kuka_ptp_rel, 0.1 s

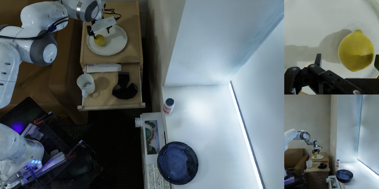R joints 21 61 -1 -63 0 126 -51, 727 271 70, 2 1 -100, -93 36 -2, 88. Camera 193 -508 1052, 35 29 -89, 65 -76 1

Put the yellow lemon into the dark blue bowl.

PTP_REL {A1 -0.16, A2 -0.04, A3 0.31, A4 -0.01, A5 -0.36, A6 -0.03, A7 0.14}
